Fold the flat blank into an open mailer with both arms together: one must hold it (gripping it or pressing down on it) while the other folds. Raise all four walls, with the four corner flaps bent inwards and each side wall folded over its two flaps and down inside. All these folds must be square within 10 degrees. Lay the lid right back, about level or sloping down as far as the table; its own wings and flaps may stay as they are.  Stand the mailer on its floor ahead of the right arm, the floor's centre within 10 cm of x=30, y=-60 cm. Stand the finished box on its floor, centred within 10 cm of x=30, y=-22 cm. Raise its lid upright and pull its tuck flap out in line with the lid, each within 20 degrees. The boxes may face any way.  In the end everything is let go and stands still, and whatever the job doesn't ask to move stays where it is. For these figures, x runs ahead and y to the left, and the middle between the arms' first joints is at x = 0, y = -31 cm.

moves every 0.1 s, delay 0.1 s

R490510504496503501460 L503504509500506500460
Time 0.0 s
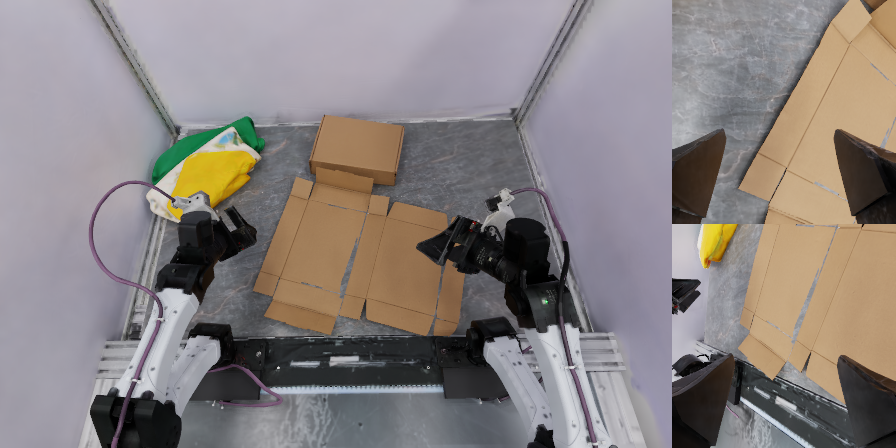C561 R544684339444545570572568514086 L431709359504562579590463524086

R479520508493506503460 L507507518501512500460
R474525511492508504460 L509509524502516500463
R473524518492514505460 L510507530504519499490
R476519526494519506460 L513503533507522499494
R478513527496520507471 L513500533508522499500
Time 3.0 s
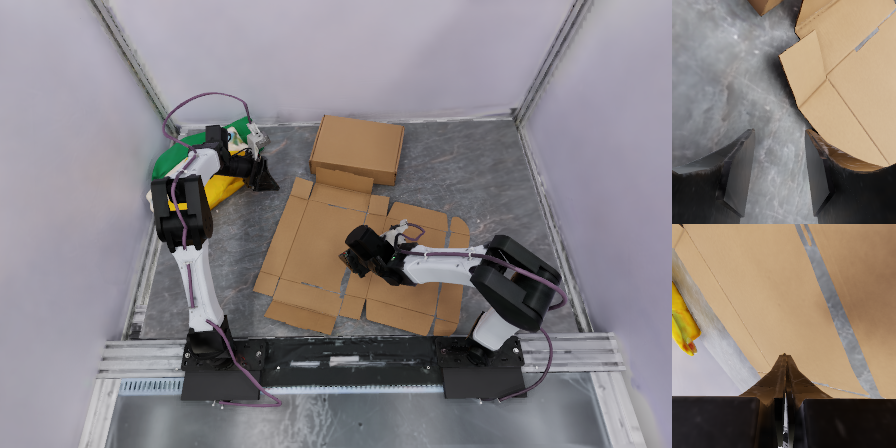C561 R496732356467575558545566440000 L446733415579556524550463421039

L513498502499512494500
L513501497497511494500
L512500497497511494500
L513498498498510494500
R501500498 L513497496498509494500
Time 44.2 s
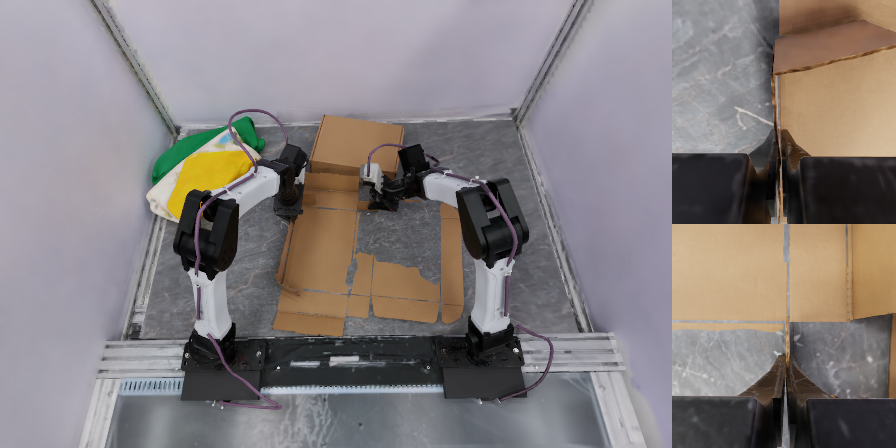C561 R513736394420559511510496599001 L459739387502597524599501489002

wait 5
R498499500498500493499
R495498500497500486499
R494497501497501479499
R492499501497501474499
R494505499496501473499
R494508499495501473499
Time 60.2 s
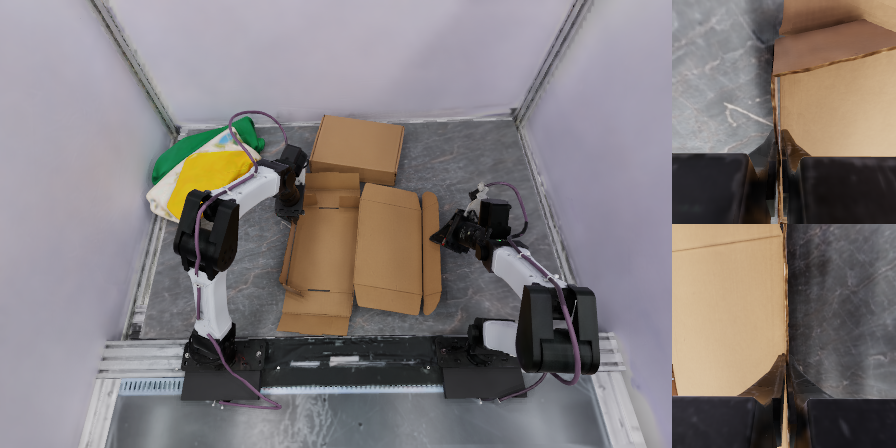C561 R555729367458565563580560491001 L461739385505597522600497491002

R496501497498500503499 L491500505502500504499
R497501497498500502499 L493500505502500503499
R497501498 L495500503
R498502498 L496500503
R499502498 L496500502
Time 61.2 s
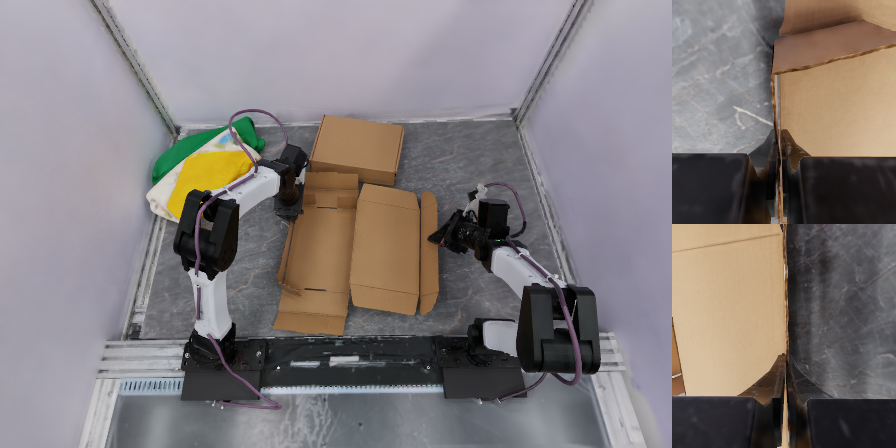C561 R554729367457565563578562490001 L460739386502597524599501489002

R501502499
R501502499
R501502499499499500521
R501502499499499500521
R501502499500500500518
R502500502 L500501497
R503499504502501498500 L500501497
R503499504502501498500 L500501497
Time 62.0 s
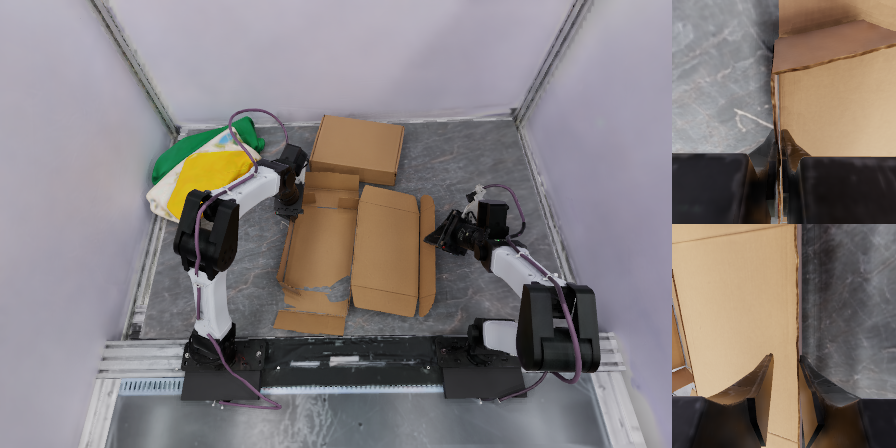C561 R553730366455566560577563489021 L460739387502597525599501489002

R504499504502501498500 L500501497
R511488500502501498500 L500501497
R518478495502501498500 L500501497
R518466483 L500501497
R511455474503499499500 L500501497
R494452460502497500500 L500501497
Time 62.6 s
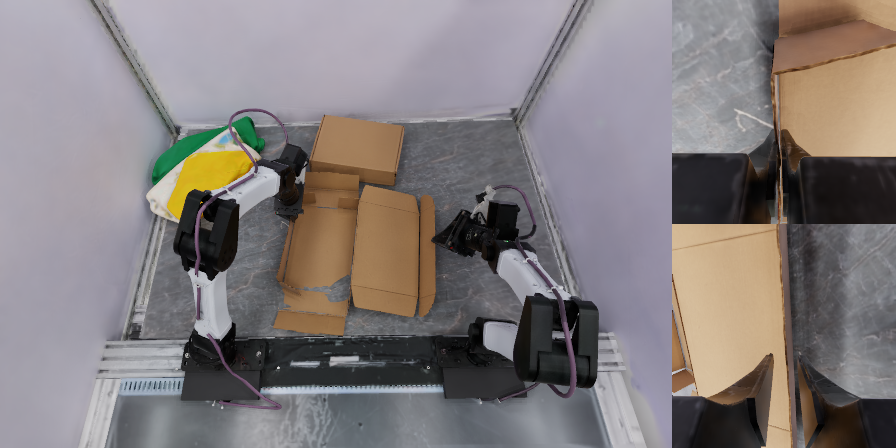C561 R558725364458566563578562487021 L460739387502597525599501489002

R482456448499496500500 L500501497
R473471446496493495500 L500501497
R468483449494490489500 L500501498
R479496465493493490500
R483504472493496486500
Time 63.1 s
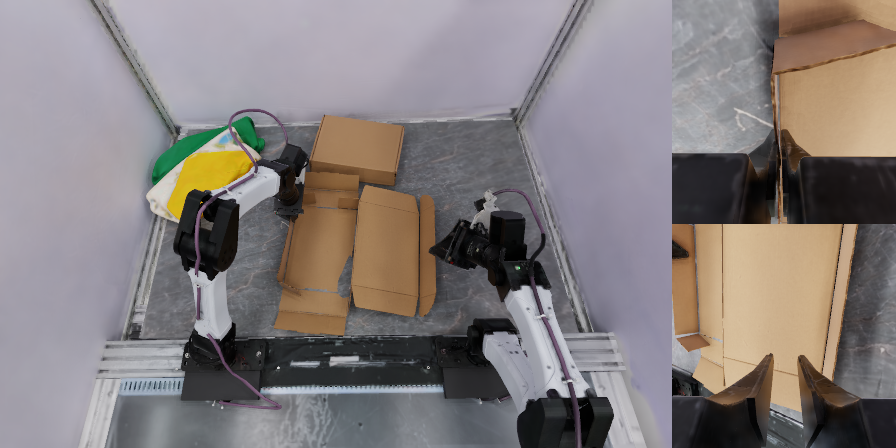C561 R549710347453563562581558502021 L460739387502597525599501489002

R484506477495498483500
R484502481498497485500
R481499482500497484500
R485499487502500483500
R486498489503500484500
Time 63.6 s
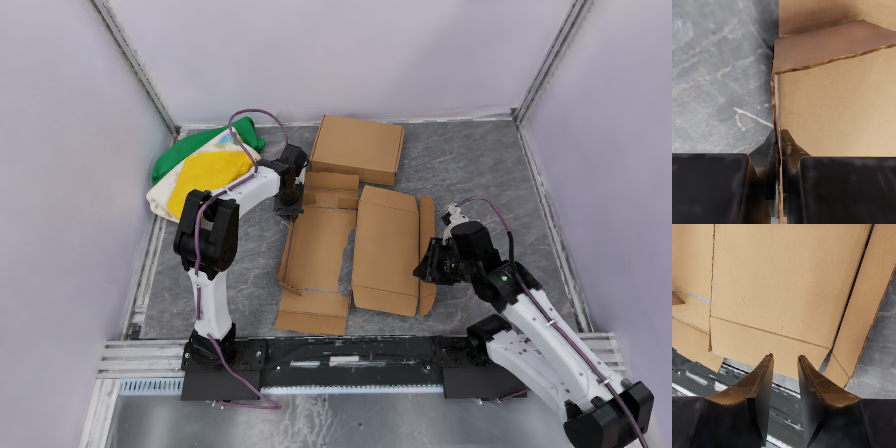C561 R539714336456574551589544513021 L460739387502597525599501490002

R483498488503499483500
R484499490504501482500
R485497492504501485500
R481496490505499485500
R481497490506500484500
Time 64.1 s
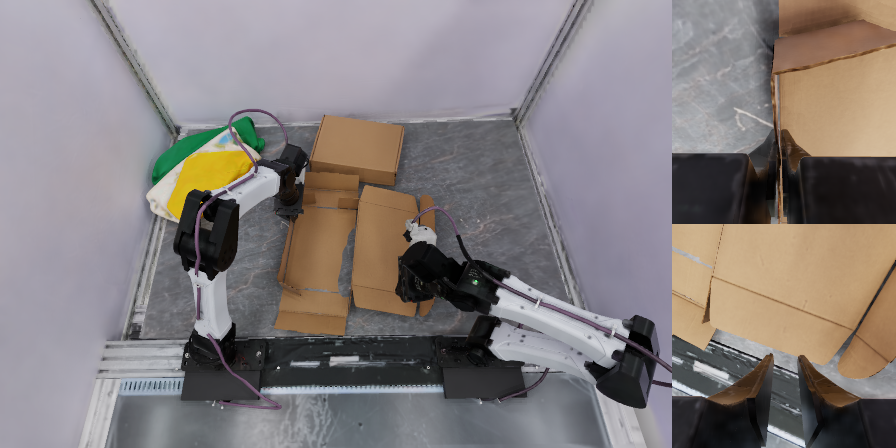C561 R529716327465582545593525527021 L460739387502597525599501490002

R484494492506500487500
R478497490506497486500
R479500490506497484500
R483499494506498486500
R479506493506499491500
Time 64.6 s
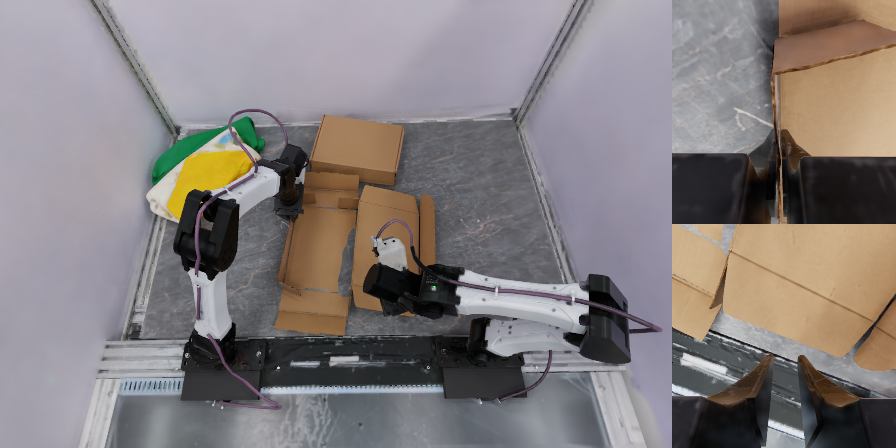C561 R518719319475587543592508537021 L460739387502597525599501490002

R482511498506503495500
R478513498506504497500
R479508500506504500500
R478504503506504503500
R479501505506505504500
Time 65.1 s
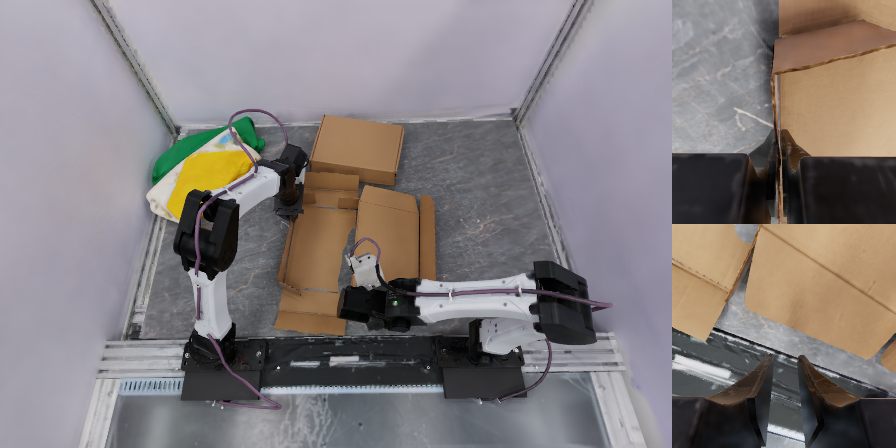C561 R512727315483589543592498540021 L460739387502597525599501490002

R479503505506504503500
R481504504505503502500
R484501505506503502500
R485498505506503503500
R486497505506503503500
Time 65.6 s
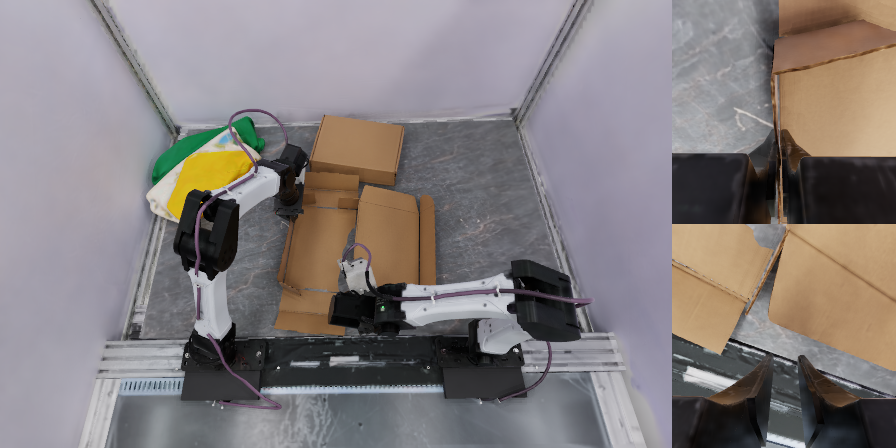C561 R508731314482588544592499539021 L460739387502597525599501490002

R487498505505503502500
R487498505505503502500
R488498505505502501500
R491496505505502501500
R493493506505502501500
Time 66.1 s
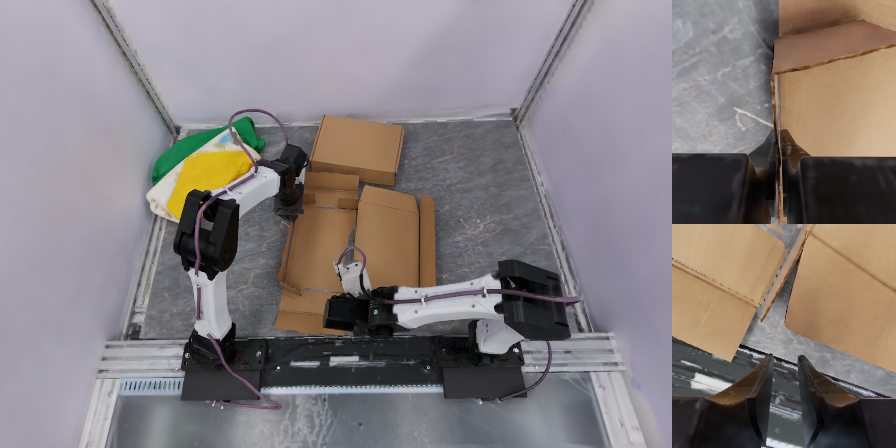C561 R505733313482588544592500539021 L460739387502597525599501490002

R494492506506502502500
R495492506506502501500
R495492506506502501500
R496493506505502501500
R500496505503502500500
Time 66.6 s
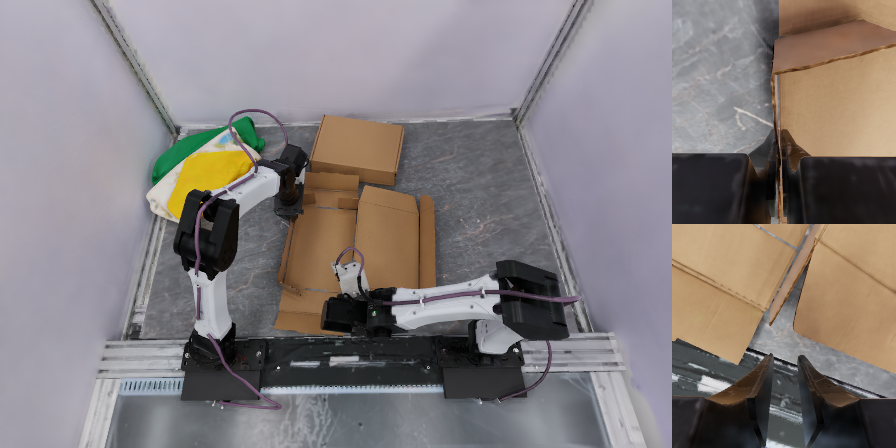C561 R503732314480586546592501538021 L460739387502597524599501490002

R503499503
R504501501
R503501500
R503501499
hold
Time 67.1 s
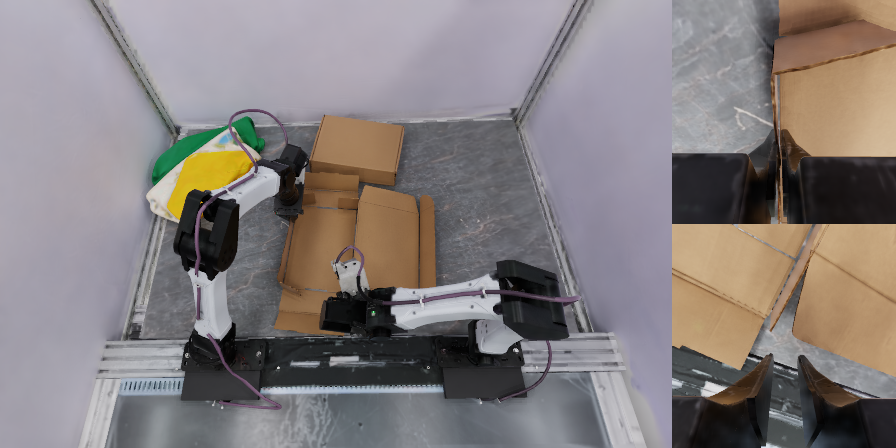C561 R503731315481585549593500537021 L460739387502597524599501490002

hold
hold
hold
hold
R499500500500500500479
R499500500500500500479
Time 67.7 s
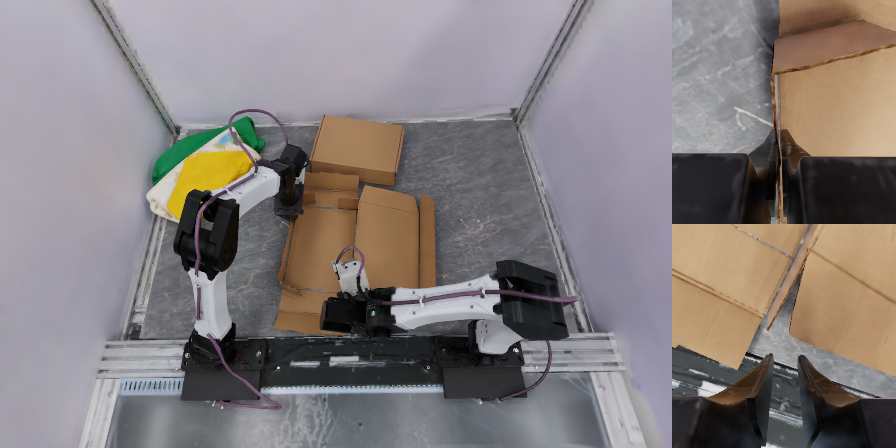C561 R503731315482585549593499537017 L460739387502597524599501490002

R499500500499500500487
hold
hold
hold
R497505507
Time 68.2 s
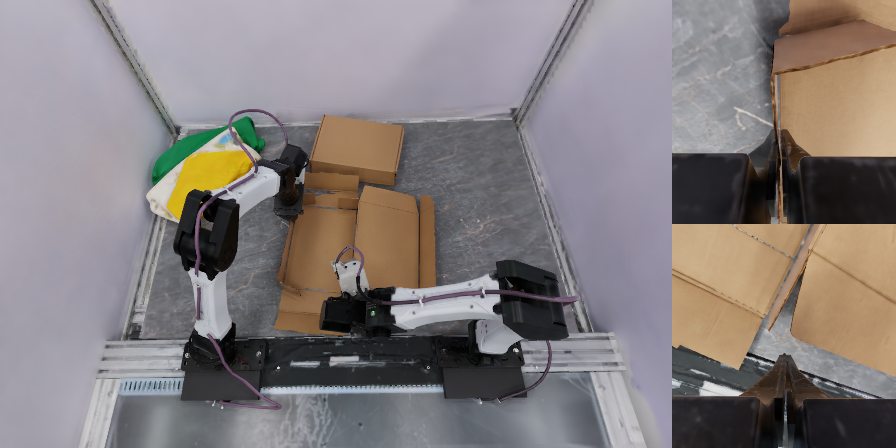C561 R503731315481585549593499537000 L460739387502597524599501490002

R494510516
R490514522
R486514526
R477509520500496503500
R469502517502496504500
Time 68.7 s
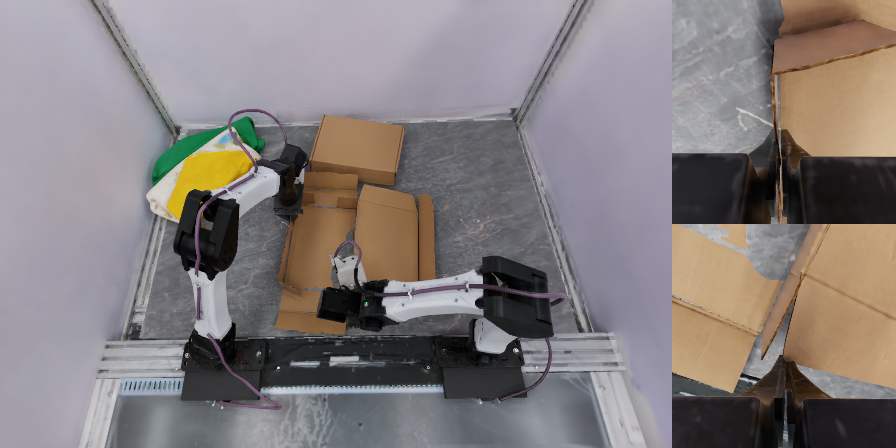C561 R503736320486587547594497535000 L459739387501597525600501491002

R462496518503497505500 L502499499
R462494517503497505500 L501499499
R470496519502498503500 L501499499
R478498521
R484499523
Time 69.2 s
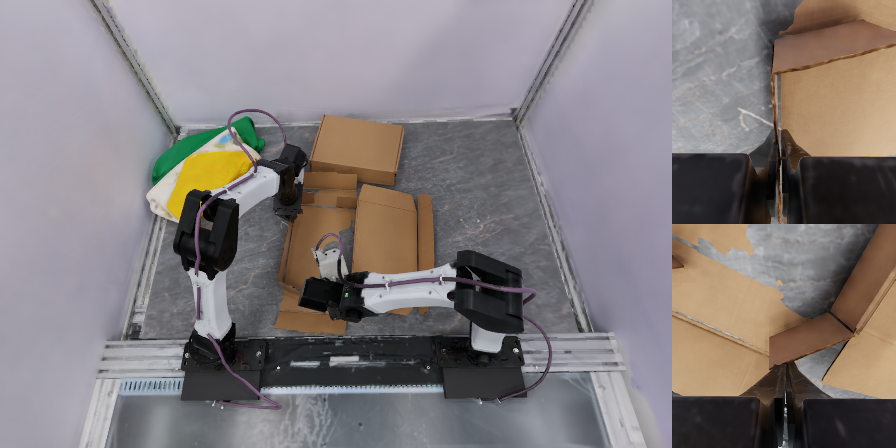C561 R491736325483586547593499536000 L459739387501597525600501491002

R488499522
R492499521501497501500
R493499520501497501500
R482498504501491502500
R470497489502485503500
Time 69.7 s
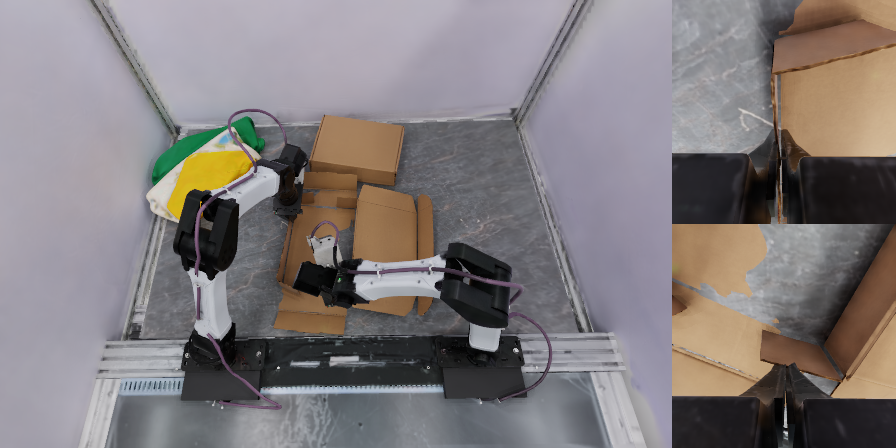C561 R489737333484586548594498535000 L459739387501597525599502490002

R469497483502484503500
R461497479502482504500
R457497480502482504500
R450497487502482504500
R446498490502482504500
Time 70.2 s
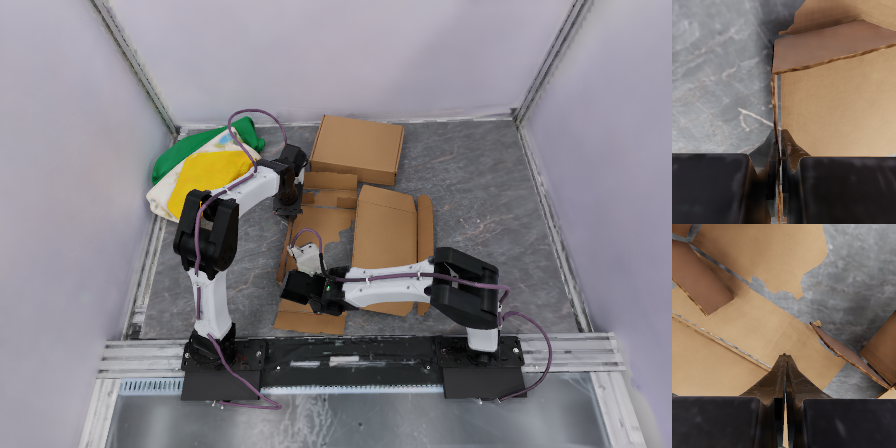C561 R478736328476585547587498549000 L459739387501597525599502490002

R450498497502484503500
R456498502501486503500
R469498510501489502500
R480498516500492502500
R490498521500494502500
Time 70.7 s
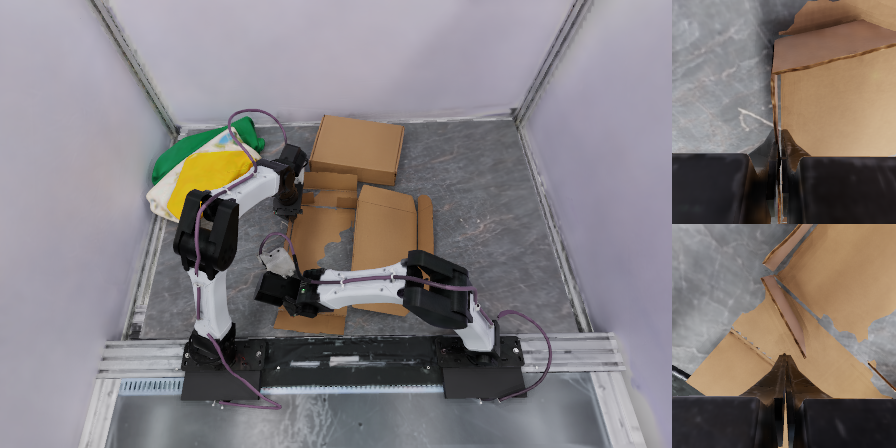C561 R463737328468584544579498561000 L459739387501597525599501490002

R495498524500496502500
R496497524500496503500
R494497522500496503500
R492497514501496503500
R491497508501496503500
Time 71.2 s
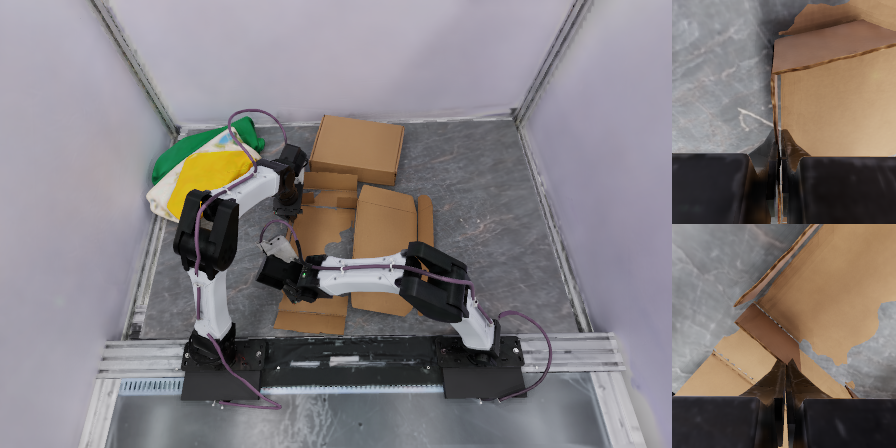C561 R464737336468584543579498562000 L459739387501597525599501490002

R501491494500500503500
R512485484499504503500
R513485485499505502500
R521480479499507502500
R522474480500508502500
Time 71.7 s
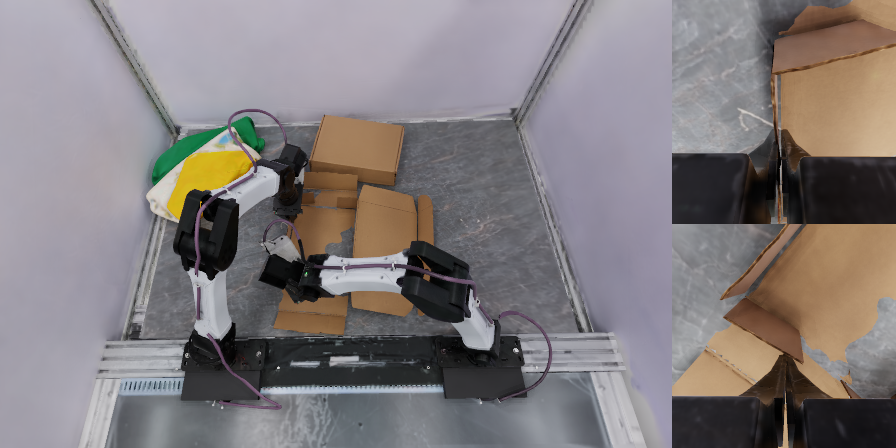C561 R466737334470585543580498560000 L459739387501597525599501490002

R525475481500509502500
R520479486500508502500
R518483489500507502500
R518488490500507501500
R519489490501506500500
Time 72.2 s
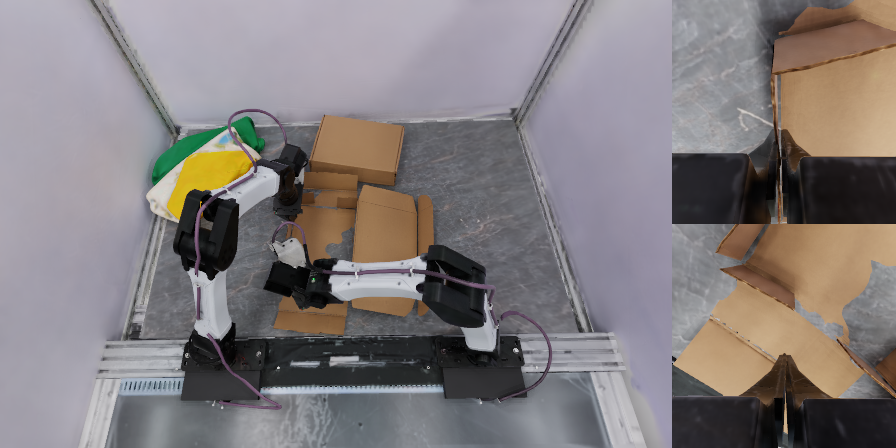C561 R471731329473586543584500553000 L459739387501597525599501490002

R516487490501505500500
R514486491501504501500
R514487493501504501500
R514487493501504502500
R514488493502504501500
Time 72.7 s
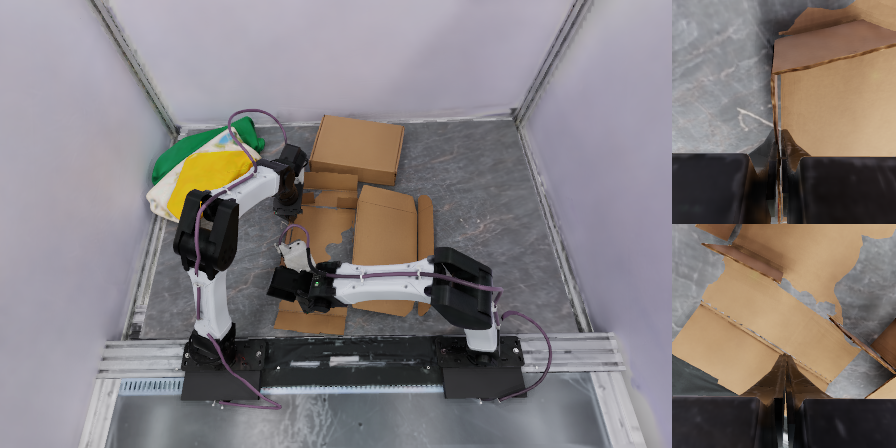C561 R475729326476587544587499549000 L459739387501597525599501490002

R512489494502503501500
R509491496502502501500
R508492498
R507492499
R506492499
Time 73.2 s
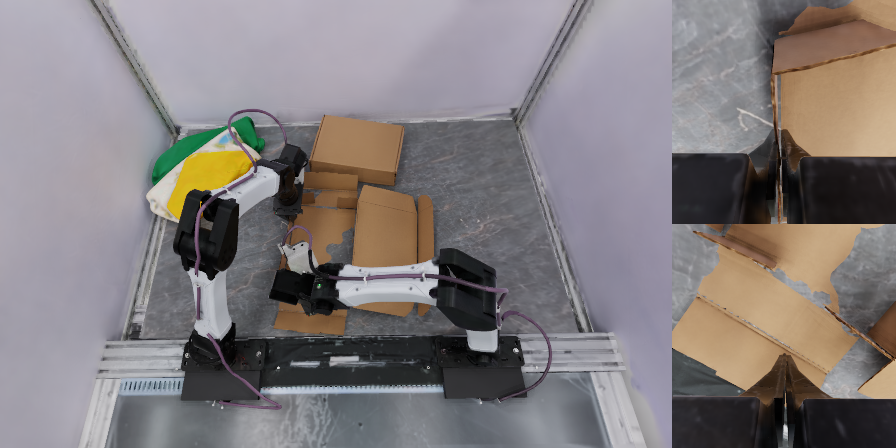C561 R477728325478587544588499547000 L459739387502597525599501490002

R506492499
R505492499
R502495499
hold
R500502500
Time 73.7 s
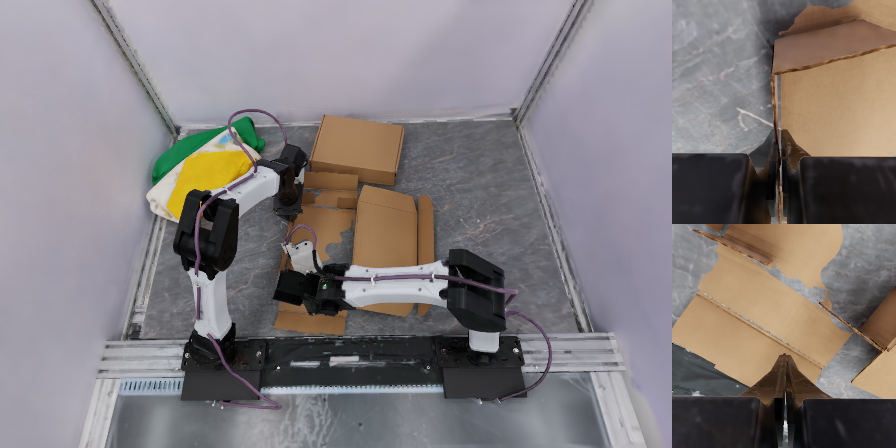C561 R478725324476586546588500547000 L459739387502597524599501490002

R500503500
R499503500
R499503500
R499503500
R499502500
R499502500
R499502500
R499502500
R499502495503493497540
R498501491507486495540
R497500487510480492540
R497499486512476490514
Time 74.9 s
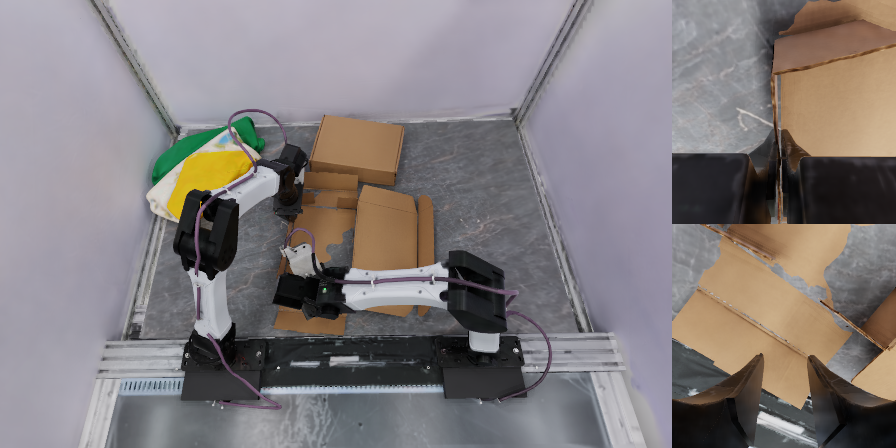C561 R478726322476585547586497551039 L459739387502597524599501490002

R497497488514475490510
R498497490515475489505
R499498490515475489500
R498496491515475489500
R497495491515475490500
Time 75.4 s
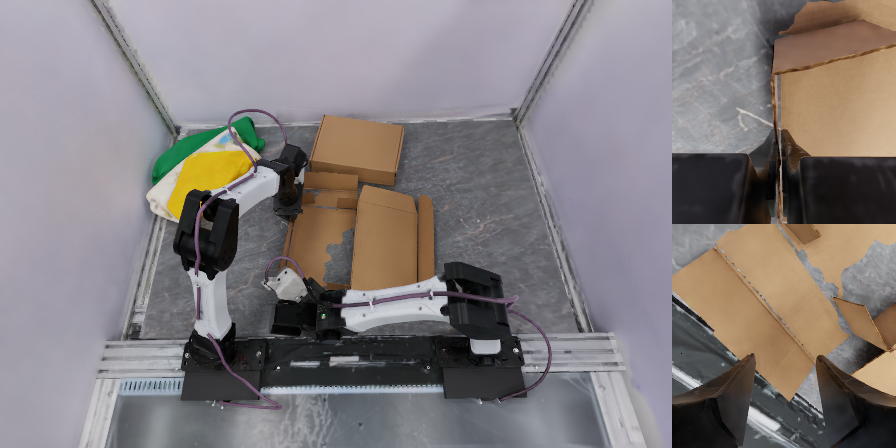C561 R477726315471581550566479572051 L459739387502597524599501490002

R497495491515474490500
R496494491515474490500
R495493490515474490500
R494491491515474491500
R494492491515475491500
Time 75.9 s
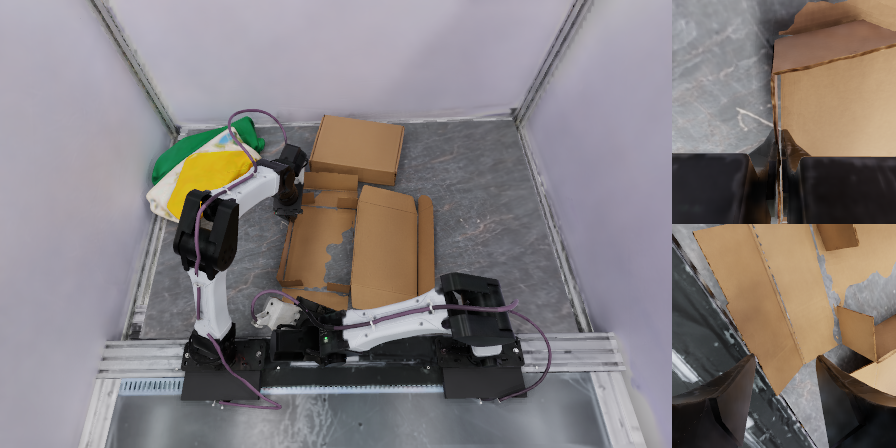C561 R477727310465578553539461583051 L459739387502597524599501490002

R496494493515475491500
R495494494515475491500
R495505495511481494500
R494513496508487497500
R493524498505493500500
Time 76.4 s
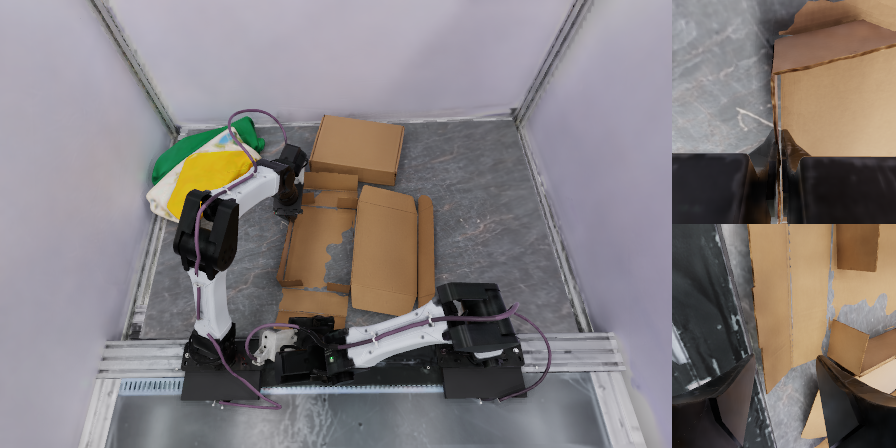C561 R477729305460575553510446584051 L459739387502597524599501490002

R493532500503496501500
R494529501502498501500
R495519510
R494505517
R493499517501498502500
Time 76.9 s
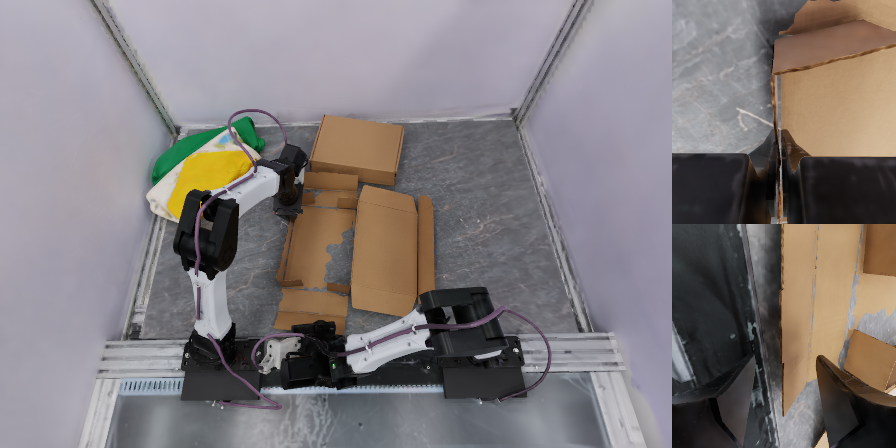C561 R478738305458574553507444583051 L459739387502597524599501490002

R496498519497499502500
R498497517494498502500
R498497514491498502500
R497494510491497503500
R494491506489497505500
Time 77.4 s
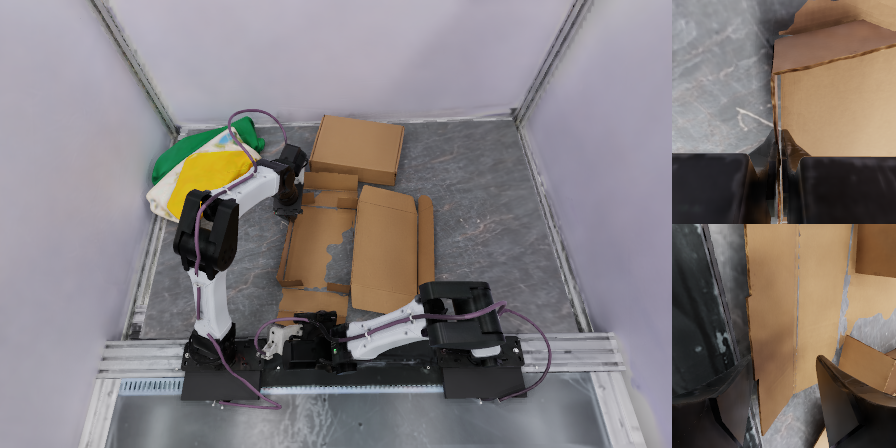C561 R479740312460575552508446584051 L459739387502597524599501490002

R494491504488496505500
R496492505486496505500
R496492506485497504500
R496492505487497504500
R495492501491496504500
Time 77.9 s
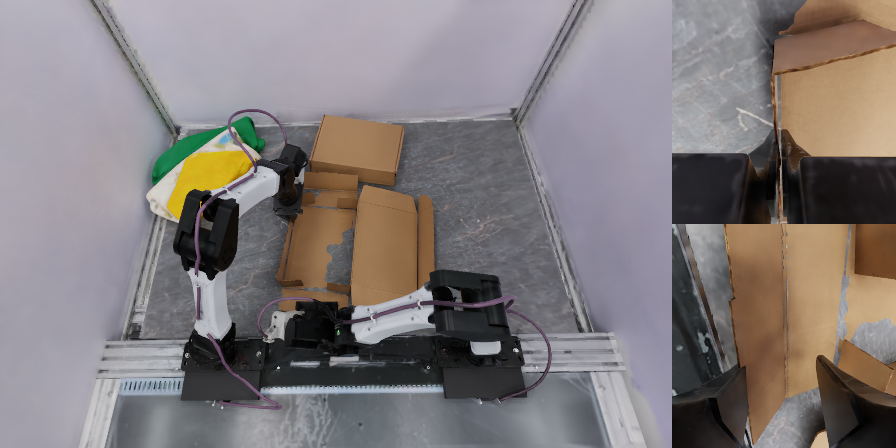C561 R479740316459580543510457590051 L459739387502597524599501490002

R495492498494496503500
R496492497496496503500
R496492498497496502500
R496492498497497502500
R496491499498497503500
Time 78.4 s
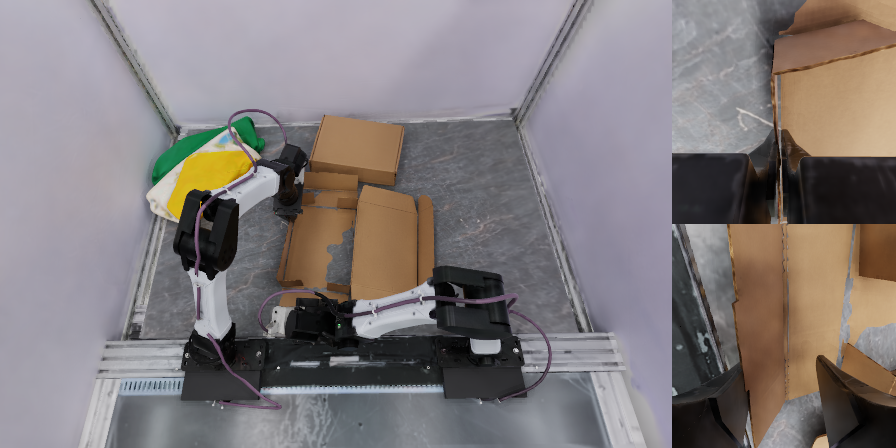C561 R479740316458582538509462592051 L459739387502597524599501490002

R497492500498498502500
R498494501
R499498500
hold
hold
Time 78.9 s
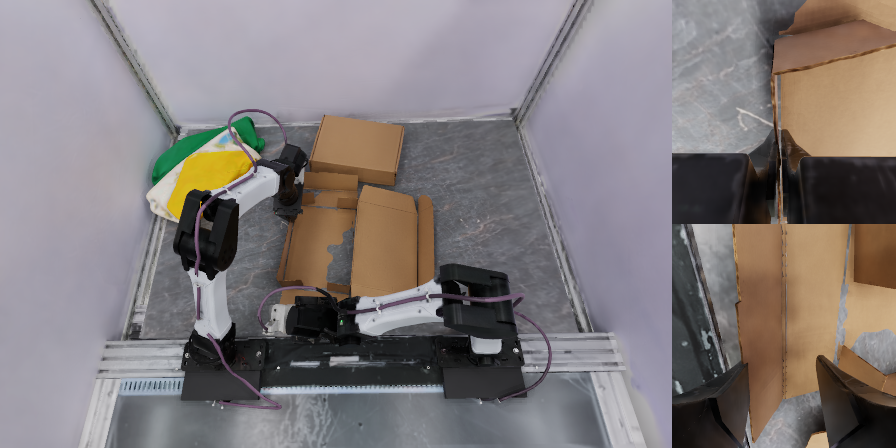C561 R478738315455582536508464593051 L459739387502597524599501490002

hold
hold
hold
hold
hold
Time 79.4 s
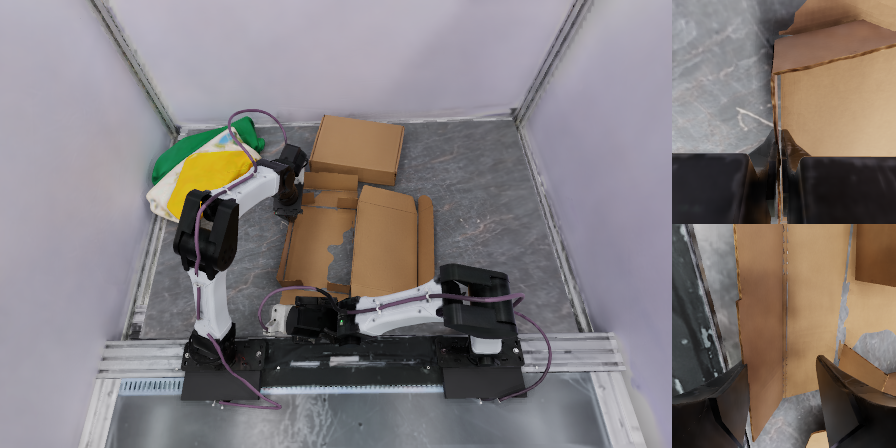C561 R478738315455582536508464593051 L459739387502597524599501490002

R498499501498500501460
R499498503496500501460
R499490506489500502460
R499481510481500503486
R499471514476500504493
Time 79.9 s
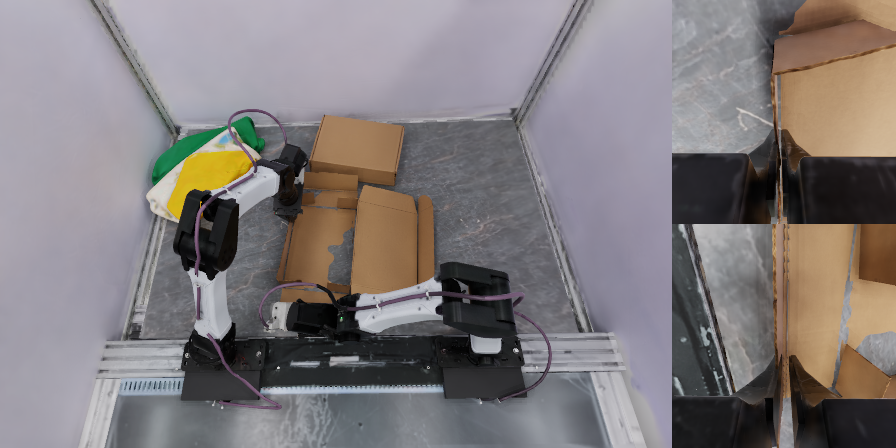C561 R479738316456584531508470595004 L459739387501597525600501490002

R499462519474500505500
R500462525475500506500
R501465530475499506500
R503475530478499505499
R503484527481498504499 L502500499
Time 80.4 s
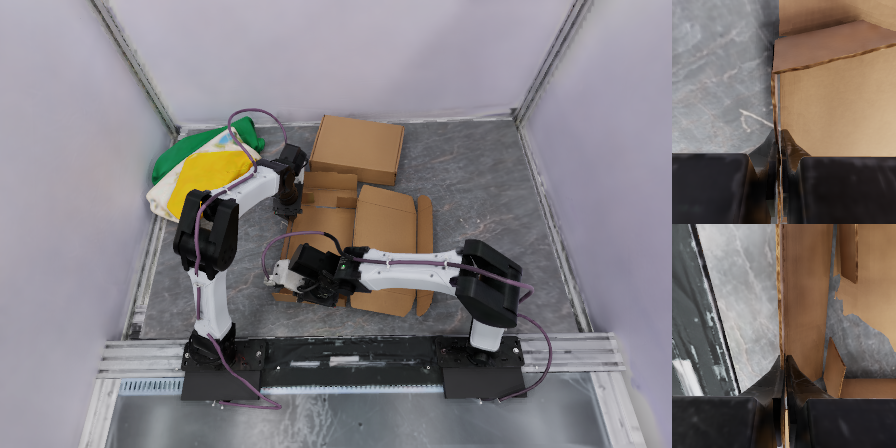C561 R479726324452588503511503599001 L459739387501597525599502490002

R501494517482497502499
R500500507483497501499
R499502503485497501499
R500503502488497501499
R500503502489497501499
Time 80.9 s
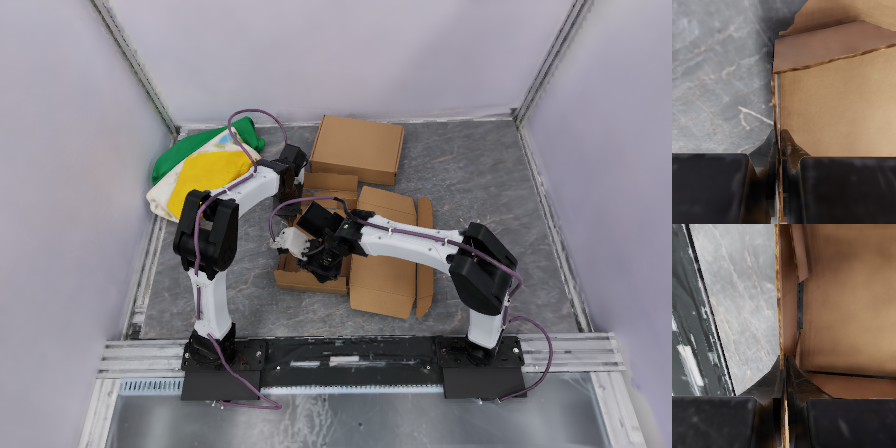C561 R480722334450586489512519597001 L459739387501597524599502489002

R500503503490497501499
R500503504490498501499
R499503504490498501499
R499503501492498501499
R498503499494498501499
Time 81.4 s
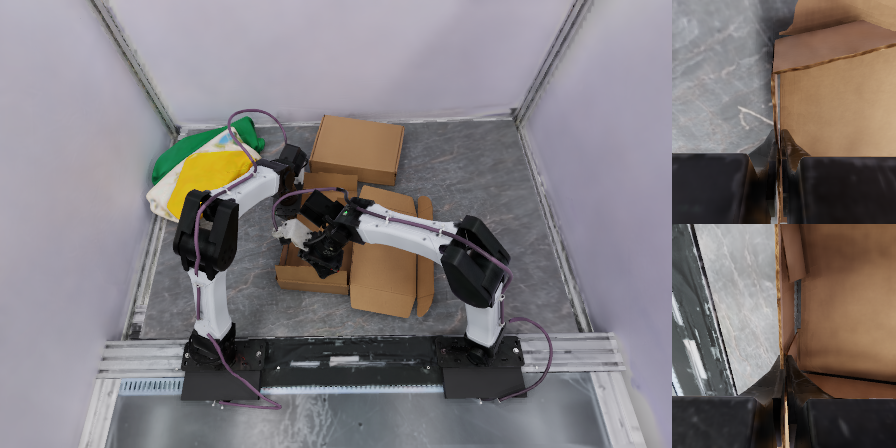C561 R480722337449584481511528595001 L459739387501597524599501490002

R498503497496498501499
R498503496496498501499
R498503496496498501499
R498503496496498501499
R498503496496499501499
